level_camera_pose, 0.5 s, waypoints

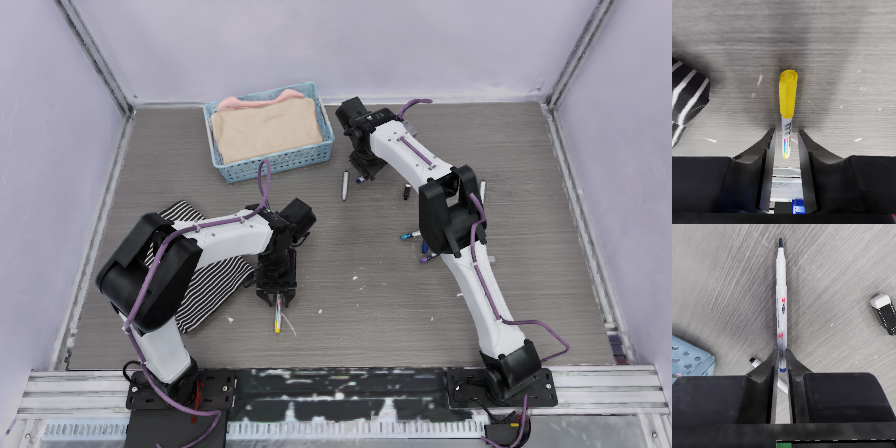R 57 923 661, 19 90 39, 65 18 -74, 9. L -140 936 344, -3 100 -2, 100 3 1, 26. Camera 949, -2 87 49, 100 2 0
R514731415519590539565518426009 L465734336497600498600503501026

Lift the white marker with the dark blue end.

R505708401501588547576530442000 L466730338499600499600501501027
